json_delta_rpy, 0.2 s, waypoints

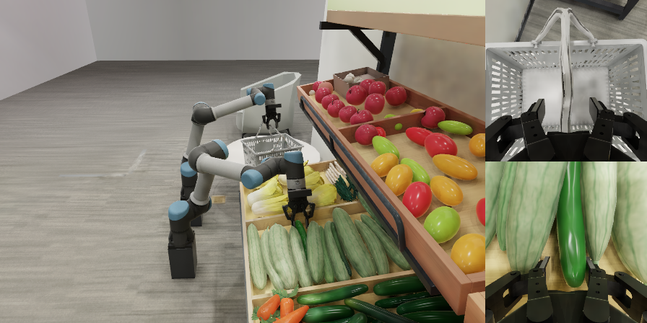R 580 -683 281, 9 -37 -92, -99 1 -10, 40. L 594 385 320, 10 -29 -95, -94 -34 0, 56. Camera 304 -1731 1091, 3 90 -44, 100 -4 0

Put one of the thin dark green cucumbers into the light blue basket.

{"right": {"position": {"x": -0.6, "y": -3.9, "z": -3.1}, "rotation": {"roll": 0.1, "pitch": 0.1, "yaw": 0.0}}, "left": {"position": {"x": 0.2, "y": 0.0, "z": 0.3}}}
